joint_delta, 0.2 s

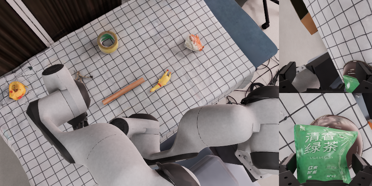R joints 50 26 9 -114 -7 138 134, 310 266 81, -1 -3 -100, -91 42 0, 79. L joints -17 3 32 -124 14 94 -102, 366 413 223, -58 11 -81, 74 -34 -57, 85. Camera 227 242 1184, 20 -10 -97, -44 -90 0

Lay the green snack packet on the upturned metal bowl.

R502519501498497535502501 L500500500500500500500499
